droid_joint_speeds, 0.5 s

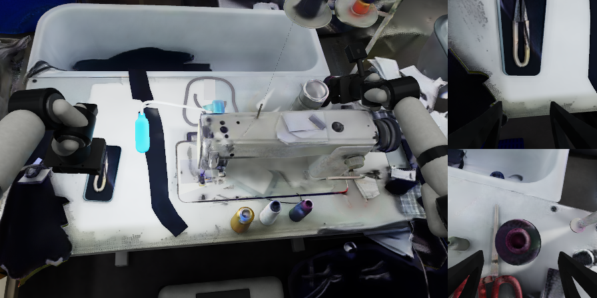R joints -38 30 -22 -63 34 42 -13, 642 -306 103, 62 12 -77, 22 -97 3, 71. L joints -61 57 -66 -81 98 68 16, 403 338 142, -1 0 -100, -11 -99 0, 44. Camera 122 140 827, 42 -13 -90, -9 -99 10

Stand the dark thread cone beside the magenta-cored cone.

[-0.05, -0.17, 0.06, 0.27, -0.20, -0.11, -0.10, 0.20, 0.00, 0.00, 0.00, 0.00, 0.00, 0.00, 0.00, 0.50]
